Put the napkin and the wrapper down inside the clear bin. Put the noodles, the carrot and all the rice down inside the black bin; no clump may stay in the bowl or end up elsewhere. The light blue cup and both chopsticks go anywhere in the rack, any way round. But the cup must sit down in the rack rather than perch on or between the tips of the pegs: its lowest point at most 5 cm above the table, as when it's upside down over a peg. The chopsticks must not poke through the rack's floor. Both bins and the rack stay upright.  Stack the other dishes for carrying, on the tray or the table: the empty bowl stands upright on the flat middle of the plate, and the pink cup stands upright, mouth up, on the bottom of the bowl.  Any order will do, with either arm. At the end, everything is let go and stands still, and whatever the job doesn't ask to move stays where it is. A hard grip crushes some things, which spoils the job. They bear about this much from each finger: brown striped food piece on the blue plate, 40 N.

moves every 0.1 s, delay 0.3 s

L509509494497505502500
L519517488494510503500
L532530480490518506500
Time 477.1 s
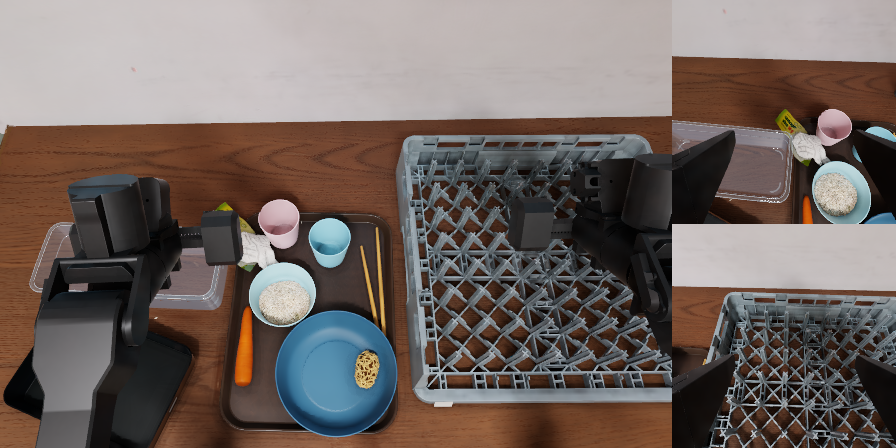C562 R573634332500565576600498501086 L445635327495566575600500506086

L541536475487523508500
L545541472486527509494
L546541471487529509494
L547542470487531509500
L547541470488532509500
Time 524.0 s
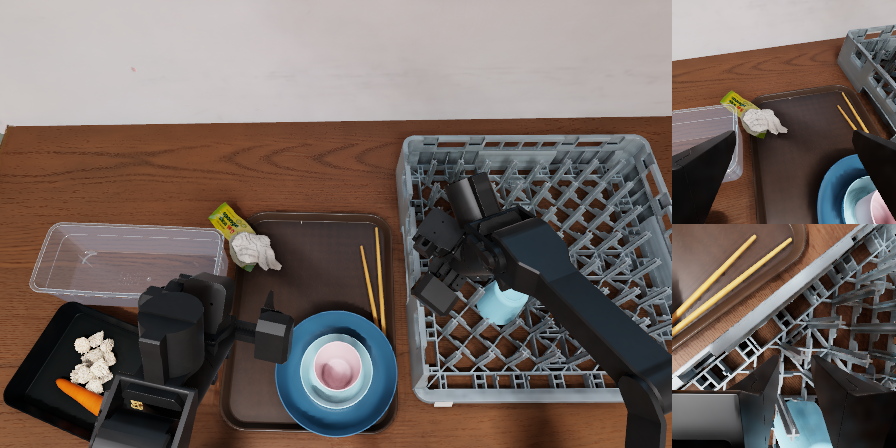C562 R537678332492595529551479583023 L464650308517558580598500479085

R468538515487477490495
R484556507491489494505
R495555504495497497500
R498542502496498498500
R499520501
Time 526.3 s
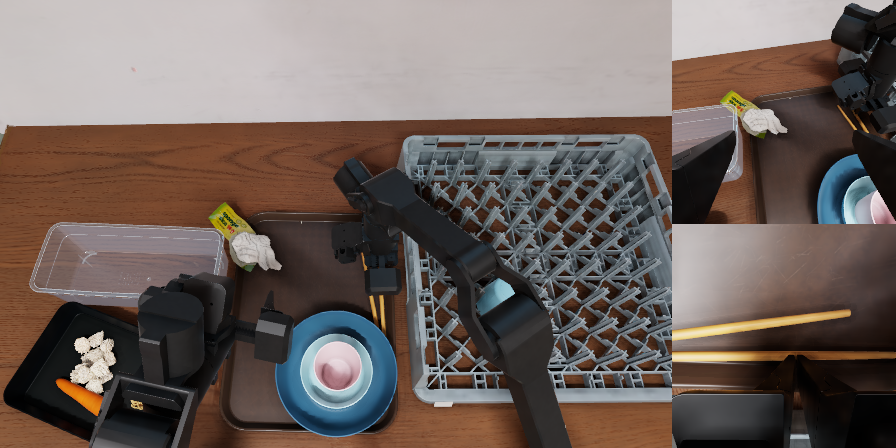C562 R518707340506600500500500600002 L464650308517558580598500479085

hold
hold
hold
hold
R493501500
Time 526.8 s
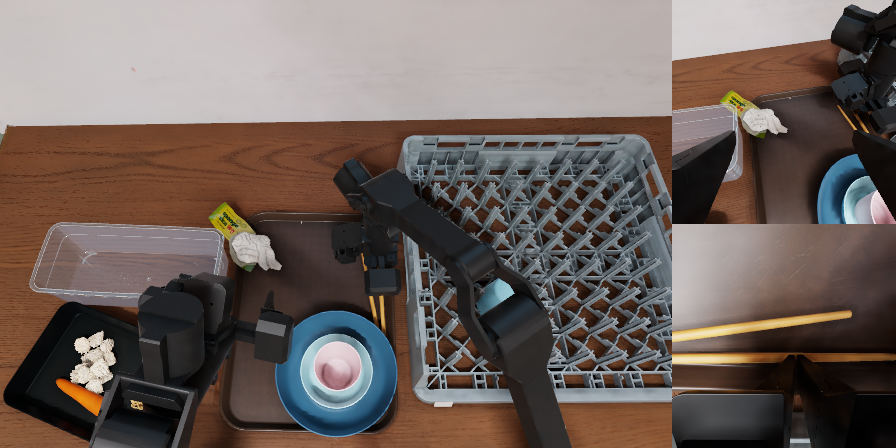C562 R518707341506600500500500600002 L464650308517558580598500479085

R487502500
R484500500
R485498500
R498493499
R511488499
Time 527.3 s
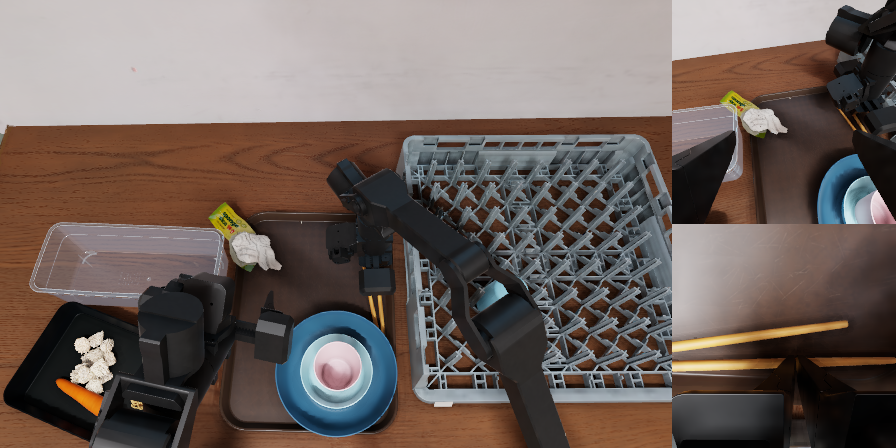C562 R514707341506600501499499600002 L464650308517558580598500479085

R517498500
R514508500
R502511500500498500500
R490507500500496500500
R480502500501491500500
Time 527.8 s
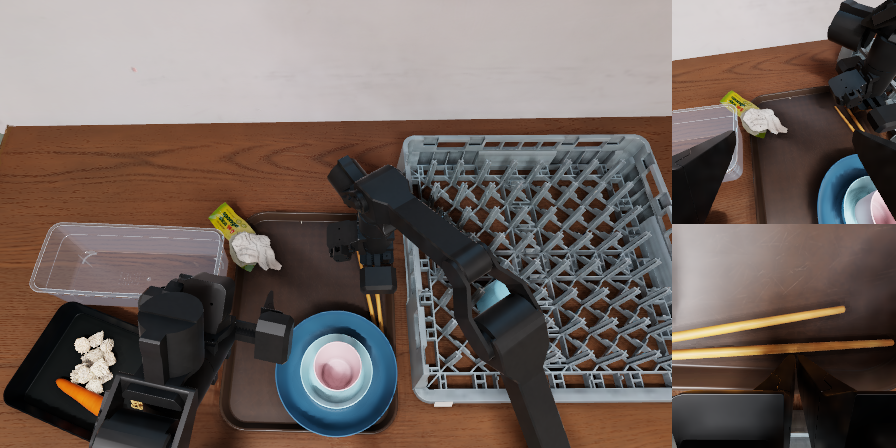C562 R517707340506600500500500600002 L464650308517558580598500479085

R475500498501487500500
R479493498500488500500
R485488499500491500500
R494481500501502500505
R499478499501510501505
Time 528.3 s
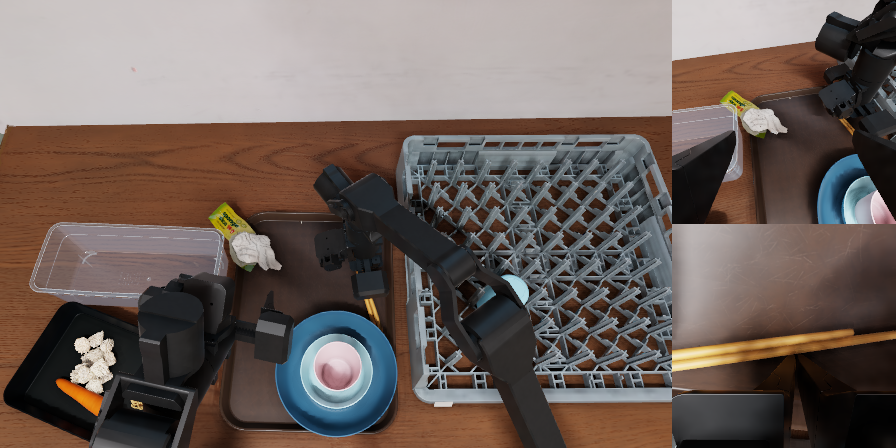C562 R508707340506600502483499599002 L464650308517558580598500479085

R498484499501524502511
R496492499501534503511
R495496498501542503514
R494496498501545504508
R493495497501545504515
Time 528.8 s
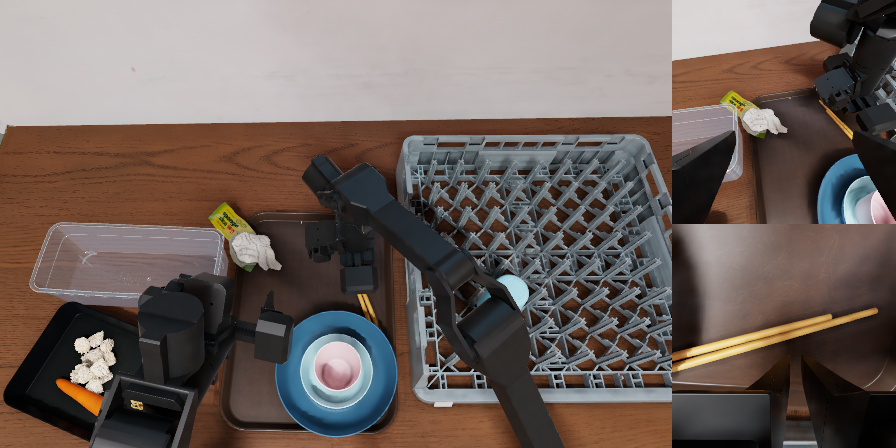C562 R506700339505600502511498599014 L464650308517558580598500479085

R494495498501546504508
R494495498500545503515
R495495498499543503508
R496495498500534503510
R497497498500526502500
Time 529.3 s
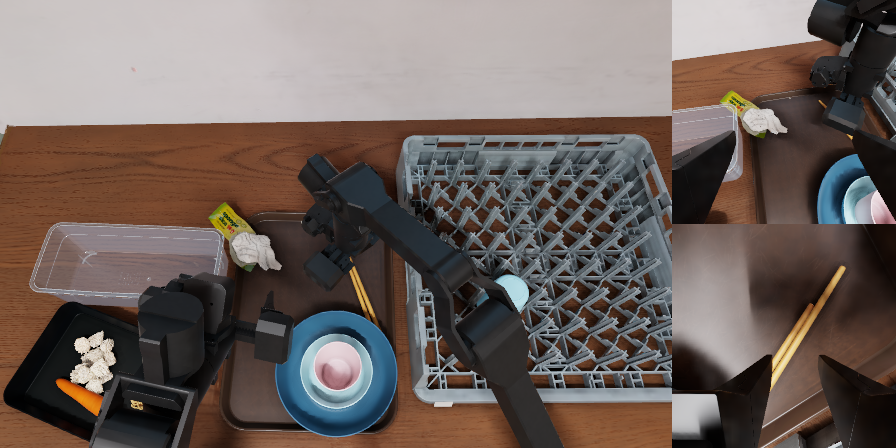C562 R503699338502600501578498562035 L464650308517558580598500479085

R498498500500513501500
R499499500500504500500
hold
hold
hold
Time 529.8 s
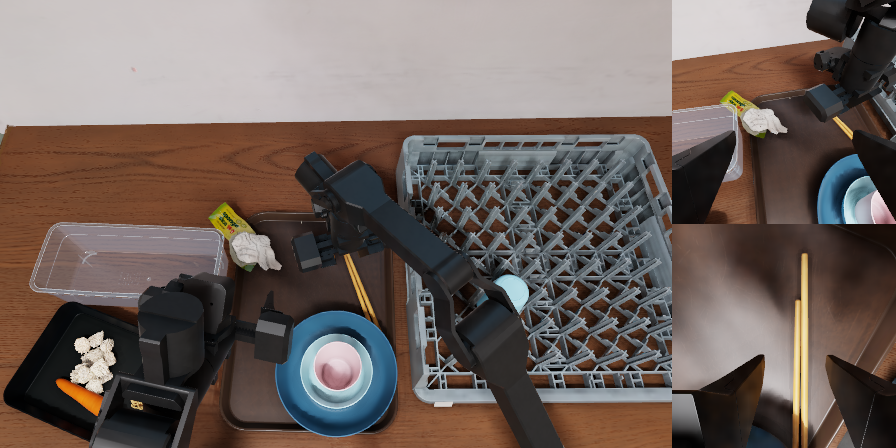C562 R502697338500600501596499529044 L464650308517558580598500479085

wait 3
R501512502500499501500
R501525503500497500500
R500528502
R500525502
R500515500500500500460
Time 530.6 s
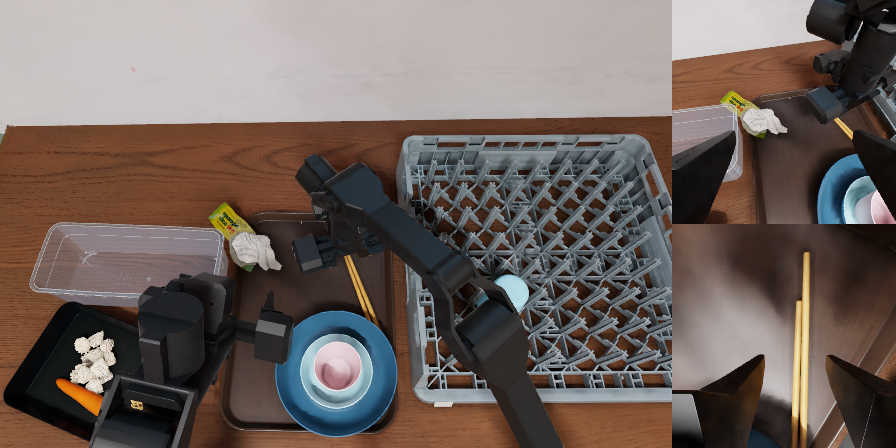C562 R502702338500600501595500531044 L464650308517558580598500479085

R500506500500500500460
R500501500500500500470
R499500501500500500490
R500499500500500500491
R500500500500500500491
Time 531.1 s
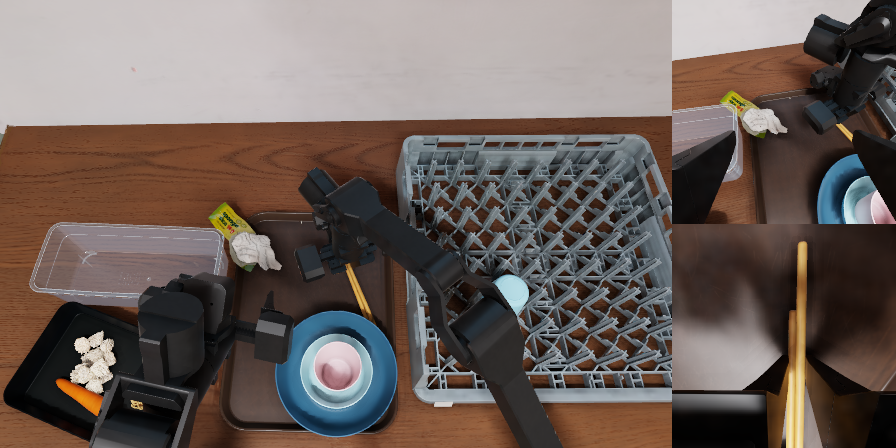C562 R503709338500600501595499532009 L464650308517558580598500479085

hold
hold
R500492504500497500491
R500485507500493500491
R499476508502492501491
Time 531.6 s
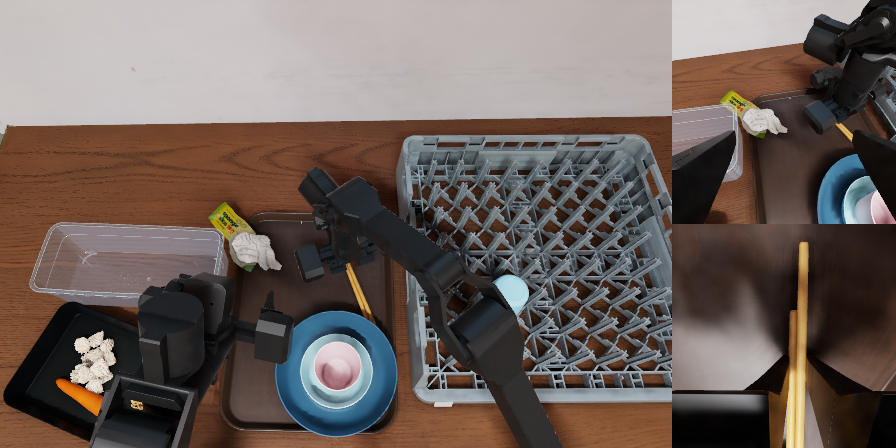C562 R503709338500600501595499532009 L464650308517558580598500479085

R500473507503493502491
R500475505504497503491
R500477502504499503491
R500487501503500502491
R500496500
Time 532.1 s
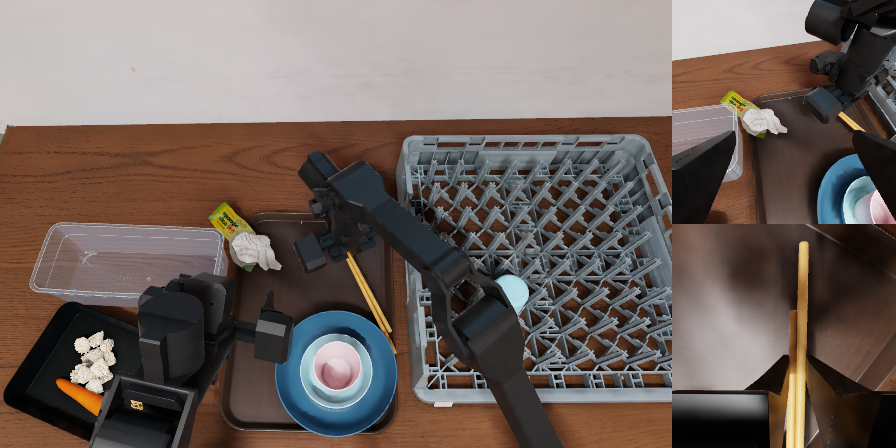C562 R502698342498600504591500542009 L464650308517558580598500479085

hold
hold
hold
R501487500503500502491
R502474499505500503491
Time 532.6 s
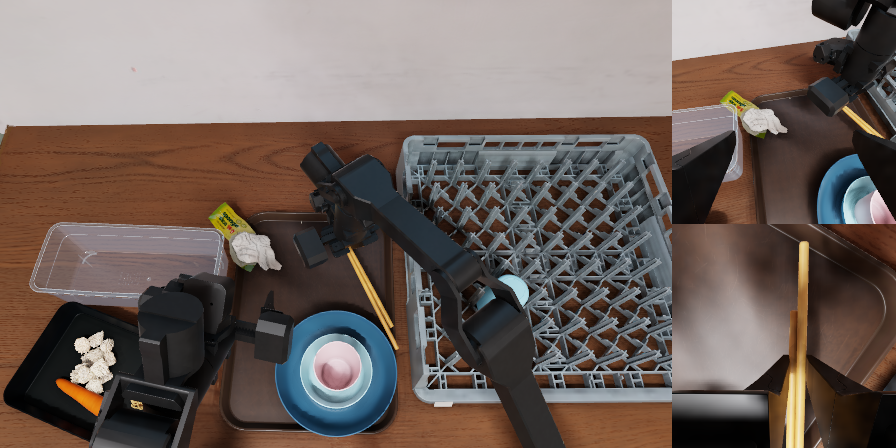C562 R502695342496600507591501542009 L464650308517558580598500479085

R510457499508502505491
R517447498509504506491
R534458497506507504491
R544472495503510501491
R555487494499513499491
R560493493498514498491
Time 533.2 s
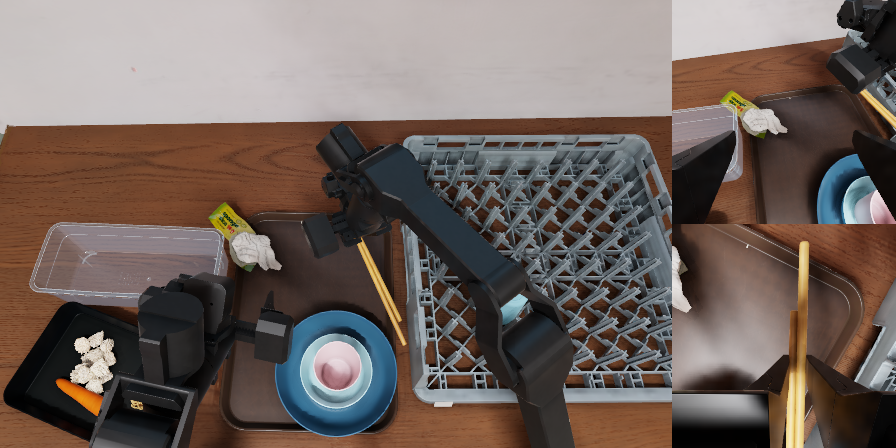C562 R509675341489598518593504537009 L464650308517558580598500479085

R564501493496516498491
R565507493495517497491
R554512494496515498491
R544514495497513498491
R524522497498507499491
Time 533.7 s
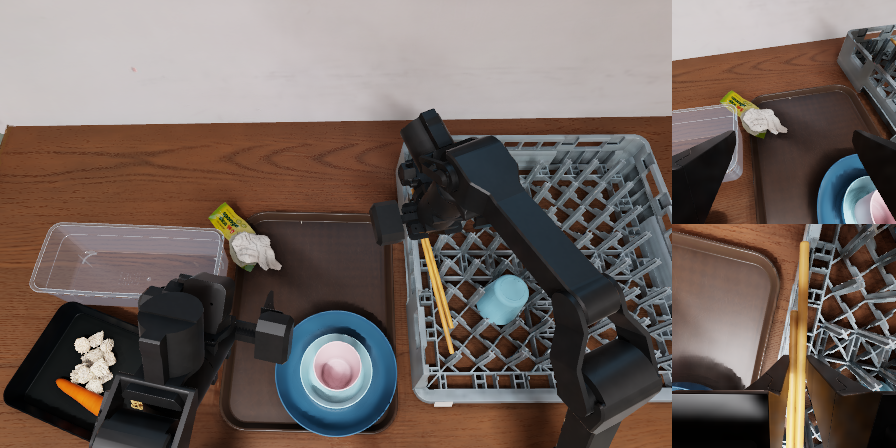C562 R539673339497599515599502512009 L464650308517558580598500479085

R511527499499503500491
R502533501
R501537502
R500534501
R500529500
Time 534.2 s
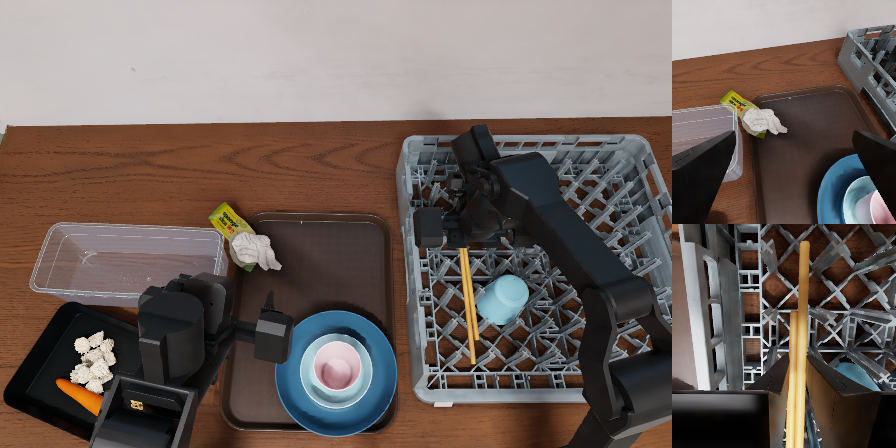C562 R552684338500599513600500500009 L464650308517558580598500479085

R500516500500500500514
R500506500500500500509
R499500501500500500508
hold
hold
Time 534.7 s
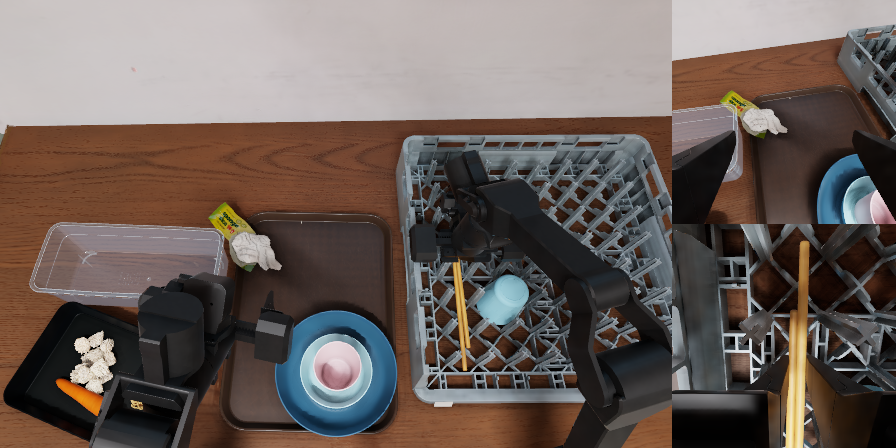C562 R552695338501599512600499500016 L464650308517558580598500479085

hold
hold
R499487500 L500508508493494497500
R500475500 L499516517486488494500
R499458500 L499525528477479491500
R501449498 L499532536472473490500
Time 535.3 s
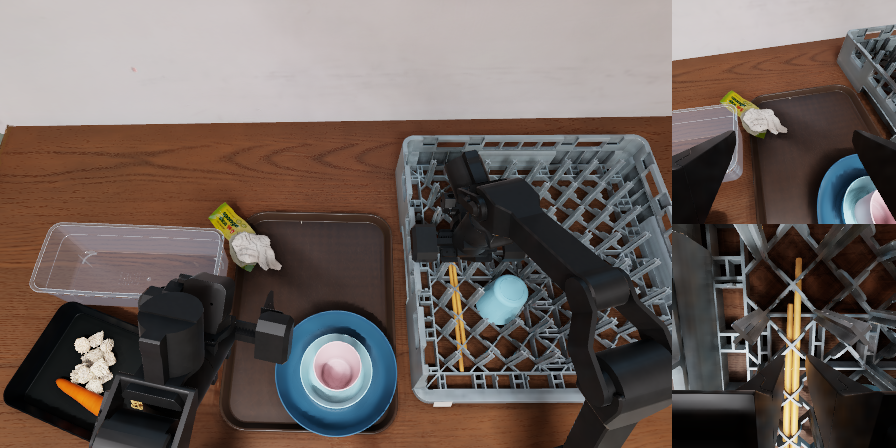C562 R552694338501599512600499500015 L464651308517560579598498480085

R503447487508501502500 L499536540471467493500
R506450474515501505500 L498537541472465496500
R506463474516500505540 L498537542474463501500
R505474477513500505540 L497538543475462504500
R504489487507501502540 L497535541479464509500
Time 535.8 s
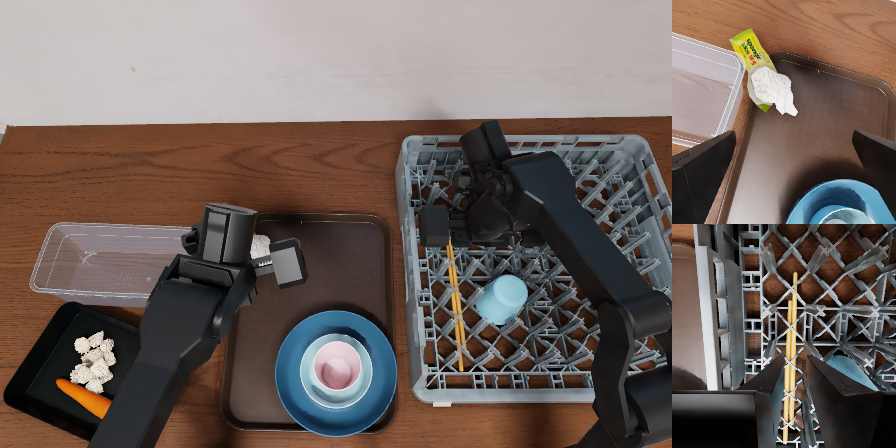C562 R553669332496597525600504500022 L463670328491591541591491540085

R502497495503501501534 L498533539482466511500
R500501499500500500521 L496532526487477510500
R501500500500500500505 L495530514491488507500
L496517505495496503500
L499505502
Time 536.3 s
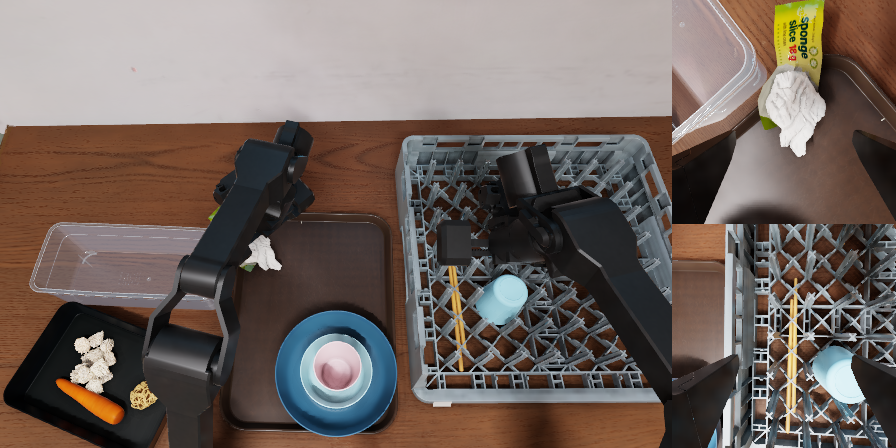C562 R554664327492594534600508500087 L461686344466594500558520579085

hold
hold
hold
hold
L496514500505500497500
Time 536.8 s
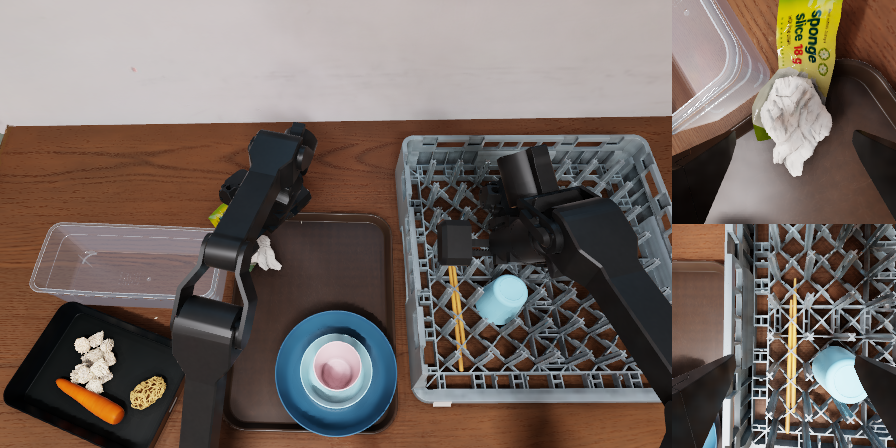C562 R554664327492594534600508500086 L460691345464593495555526579085

L492528500508500494500
L492533501506500496500
L494527502
L497514500500500500495
L498505500500500500495
L500500500500500500495
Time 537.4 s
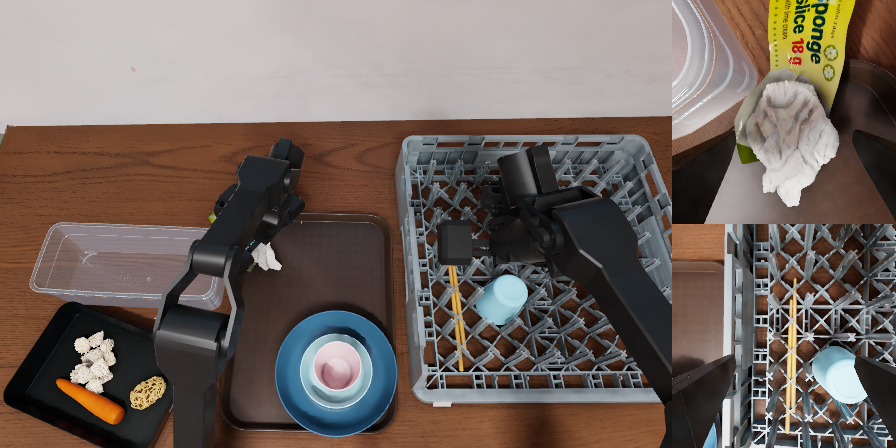C562 R554664327492594534600508500086 L457702345468595502556517581085

L500500500500500500495
L500499500500500500495
L499500500500500500495
L501500500500500500495
L500499501500500500495
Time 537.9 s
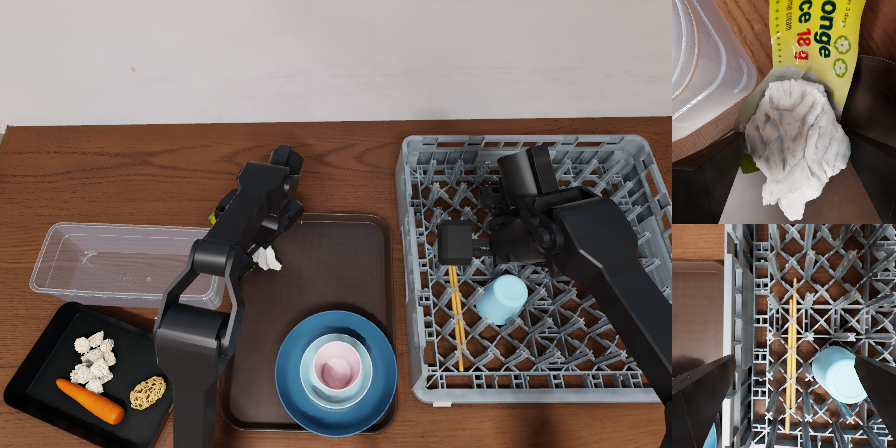C562 R554664327492594534600508500086 L457703345468595502556517581073

L500500501500500500495
L500500500500500500495
L500501499500500500495
L500500500500500500495
L500500500500500500495
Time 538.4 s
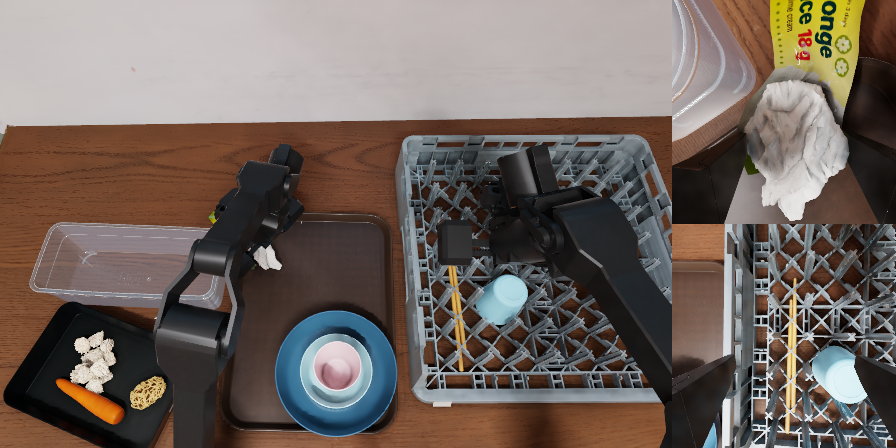C562 R554664327492594534600508500086 L457703345469595502556517581065

L500500500500500500509
L500489505
L499477511
L499469509
L499468503
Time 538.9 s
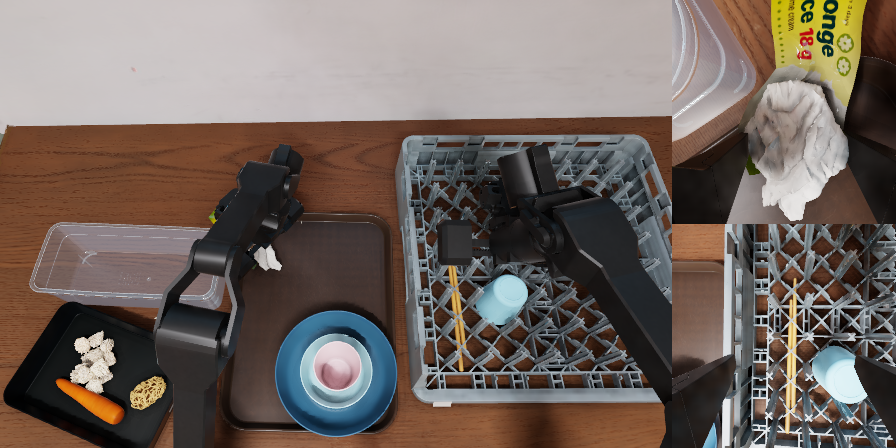C562 R554664327492594534600508500086 L457702347469595503556516581064

L500481501
L501493500
hold
hold
hold
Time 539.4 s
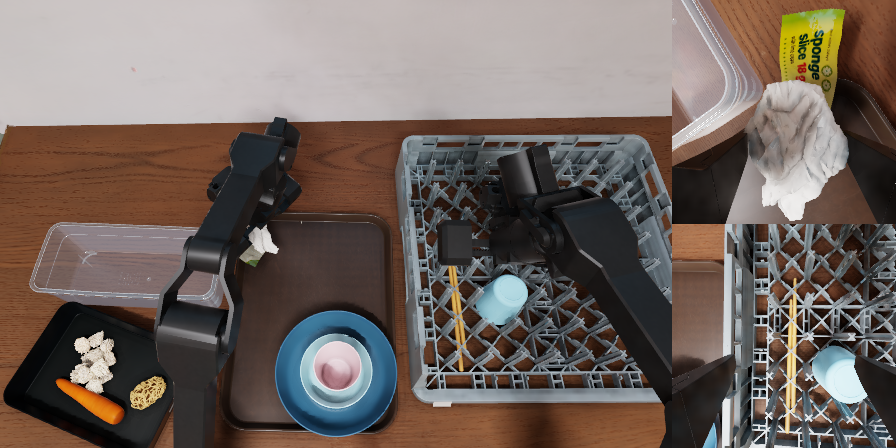C562 R554664327492594534600508500086 L457691349469595502556517581065

hold
L500485499503500499500
L500469500507500499500
L499448499511500498500
L499436499513500497500
L491429498513504496500
L483430496511507496500
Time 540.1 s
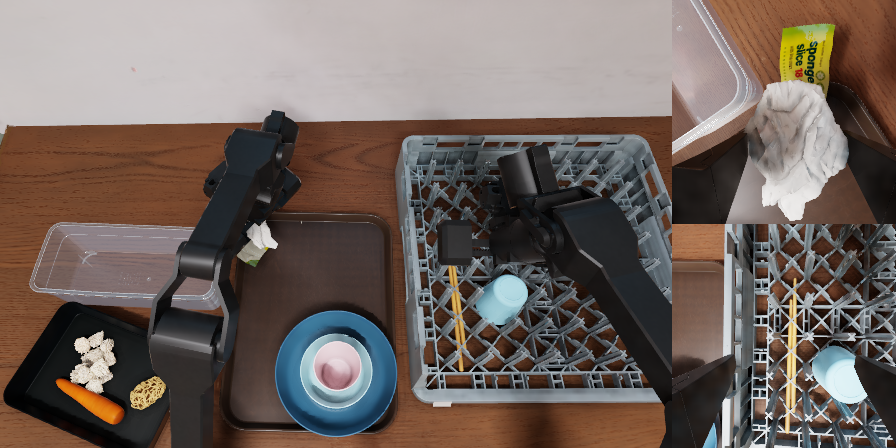C562 R554664327492594534600508500086 L457681349470595510557510582065

L463447492505516498500
L447462489499524500500
L434483487495530502500
L431495488494532502500
L430500487496533503500
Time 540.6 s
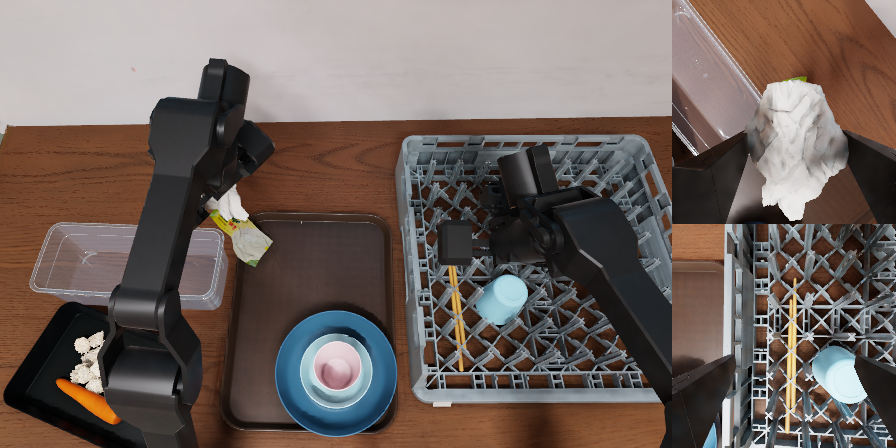C562 R554664327492594534600508500086 L444651347480594527572496569065

L429500488498534503500
L434511488501531504500
L438524490503530504500
L456547494501521502500
L473561498500513501500
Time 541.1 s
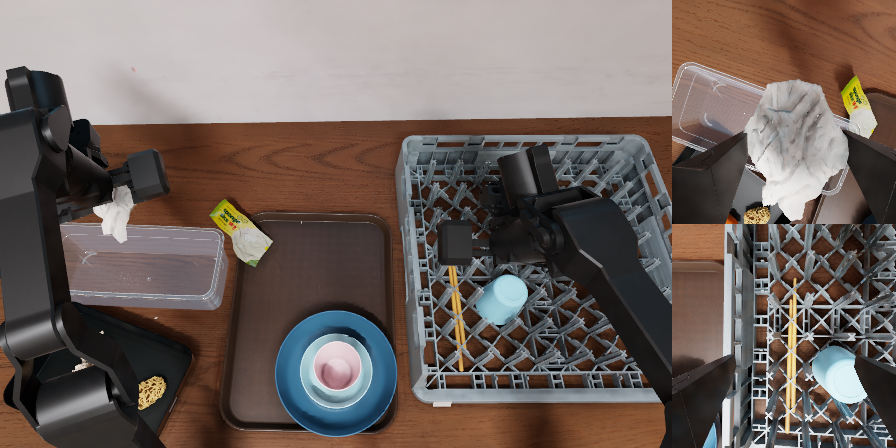C562 R554664327492594534600508500086 L409651339494595530598500519065

L489570501498506499500
L495572502497502498500
L499571502496500498500
L499570502496500498500
L498555502
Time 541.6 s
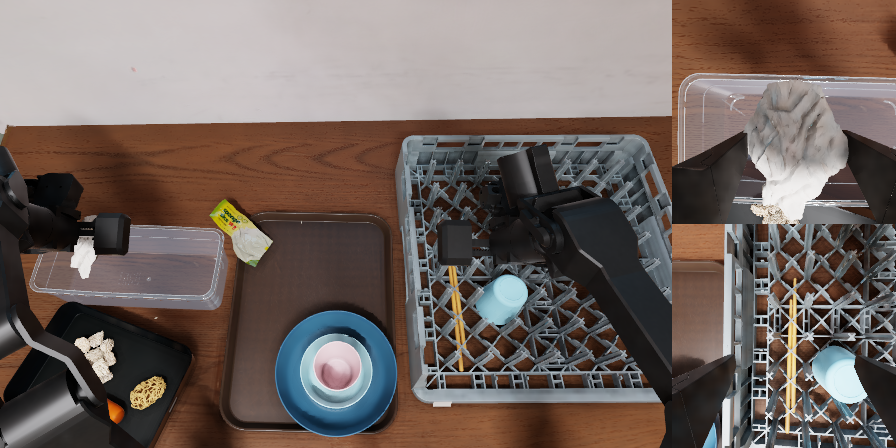C562 R554664327492594534600508500086 L396681336501595530600499498065

L499541501
L500521501500500500514
L500508501500500499514
L499500500500500500507
hold
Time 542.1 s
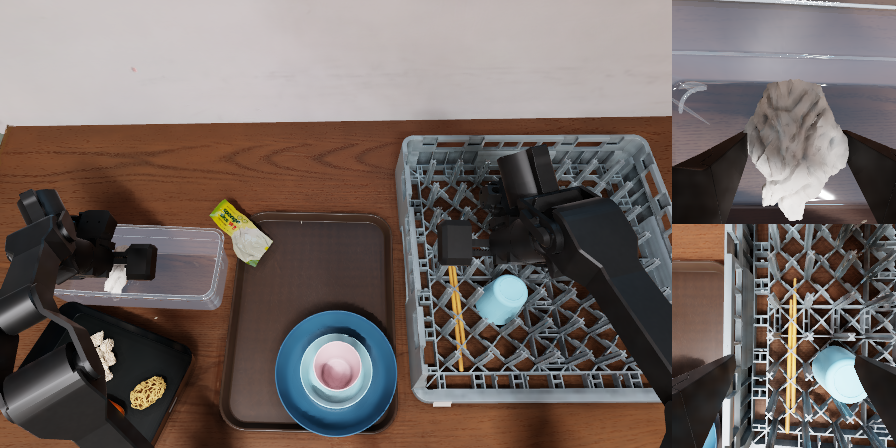C562 R554664327492594534600508500086 L396706337503596527600497498071

hold
hold
hold
L500485500
L501470500
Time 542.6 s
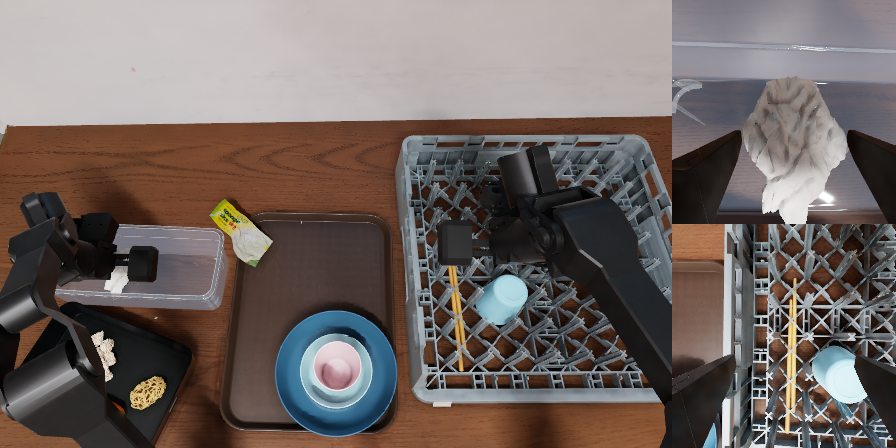C562 R554664327492594534600508500086 L396706336503596527600497498077

L505450499500498499500
L509438497498496499500
L526439501495487499500
L543449502492479498500
L560473505490471500500
L567490506491468502500
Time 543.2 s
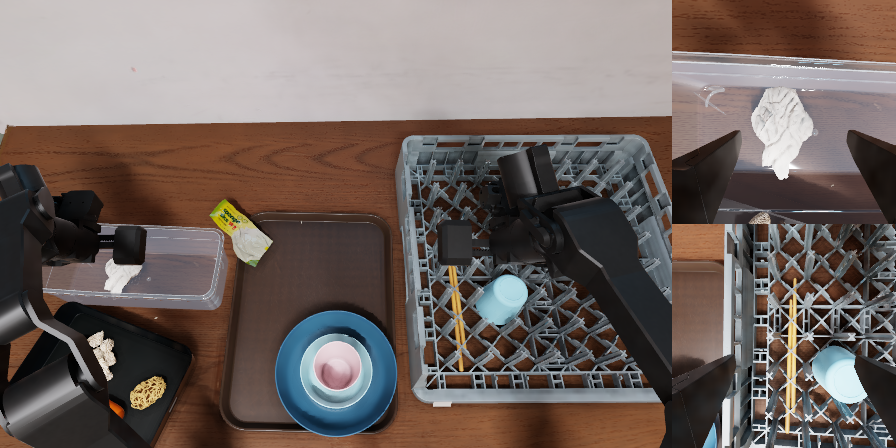C562 R554664327492594534600508500086 L400682337503597524600496504077

L570500507494467505500
L569500507497468508500
L570500508501469509505
L569500508505469511505
L564501507508472510500
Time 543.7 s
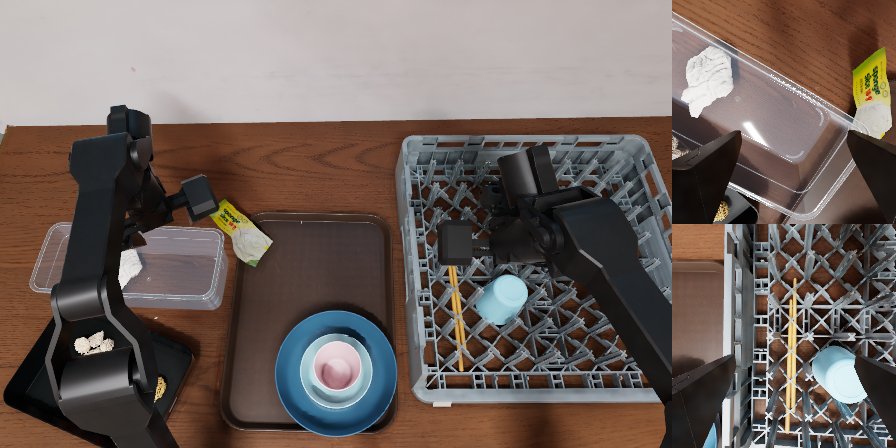C562 R554664327492594534600508500086 L433674341487599508584507554077

L557502506509475509500
L535520505503484508500
L518539503496492506500
L502544502494497504500
L497538502497499502500
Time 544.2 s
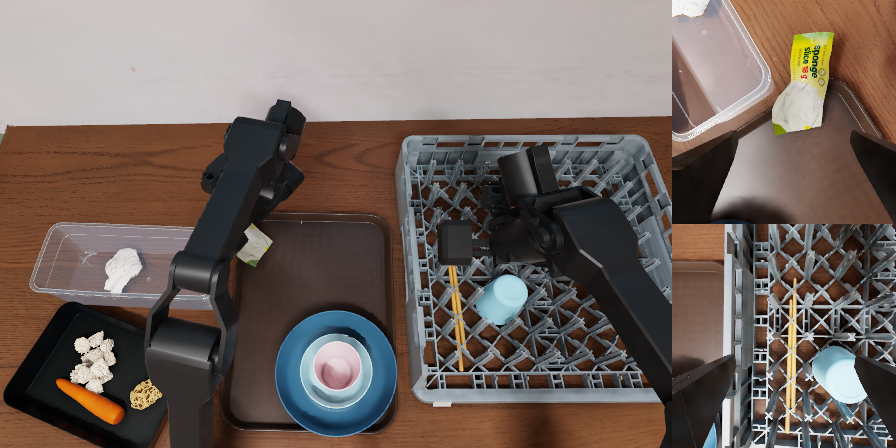C562 R554664327492594534600508500086 L463677345465593507550513586082

L496520501
L498507500
hold
hold
hold
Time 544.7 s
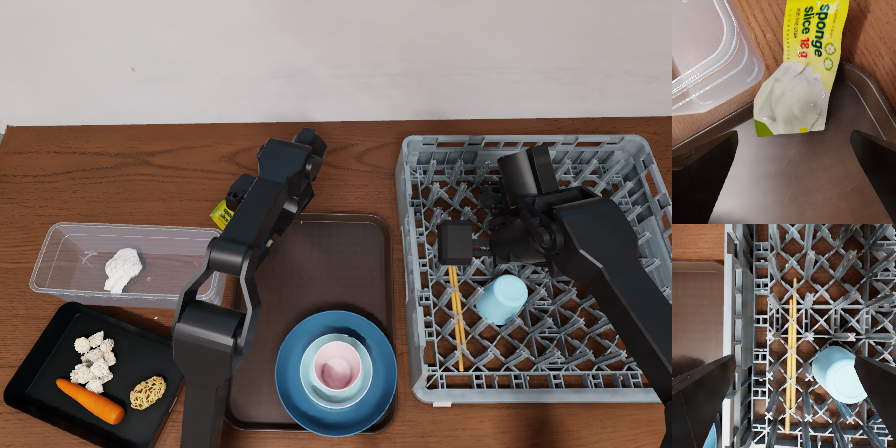C562 R554664327492594534600508500086 L462692346461592501548519586082

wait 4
L495515500
L491531500
L489536500
L491530501
L495516501499501500495
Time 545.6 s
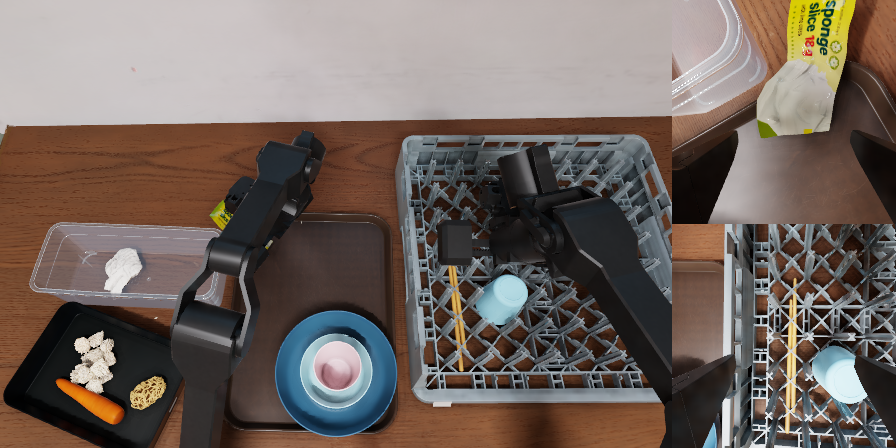C562 R554664327492594534600508500086 L460699345461592500548520586082

L498506499499501500495
L501500501500500500495
L500500500500500500495
L500500499500500500495
L499500499500500500495
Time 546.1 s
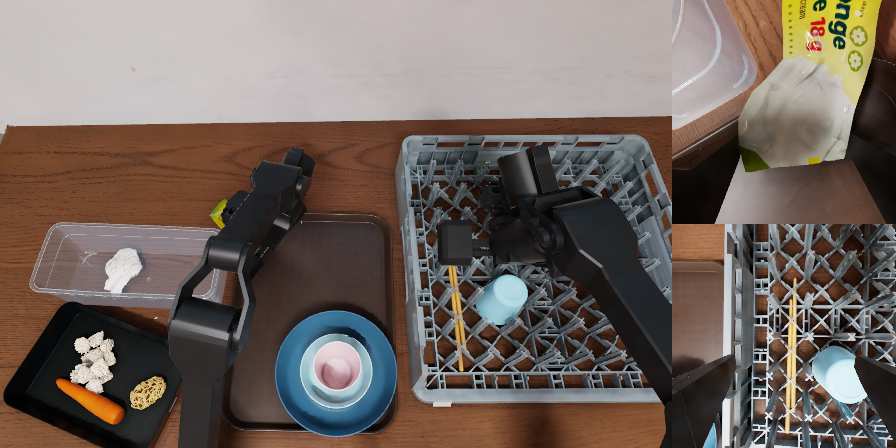C562 R554664327492594534600508500086 L458705346461592500549520585077

L500500500500500500495
L501500500500500500495
L500500500500500500495
L500500500500500500495
L500500500500500500495
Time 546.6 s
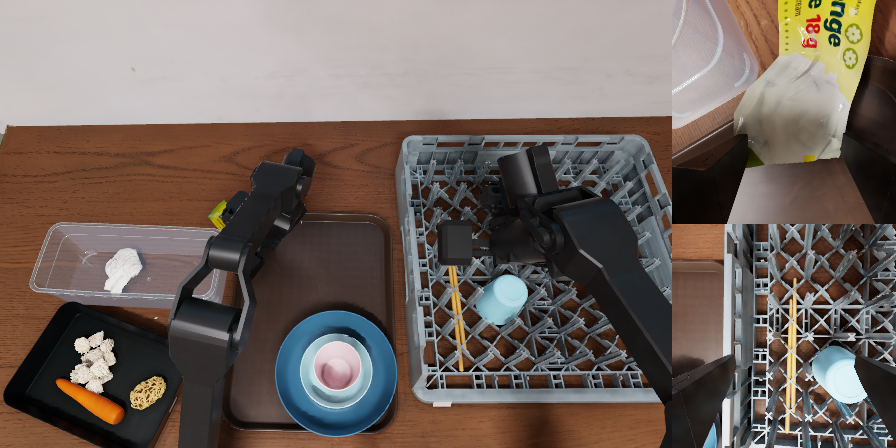C562 R554664327492594534600508500086 L458705345461592500549520585063

L500500500500500500495
L500500500500500500495
L499489506500500500509
L499477511
L500469509
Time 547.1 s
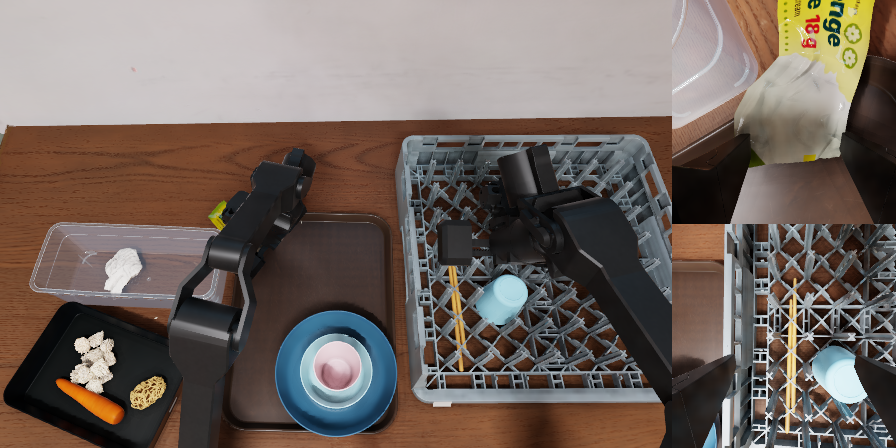C562 R554664327492594534600508500086 L458705345461592500549520585060

L499468503
L500481500
L500494500
hold
hold
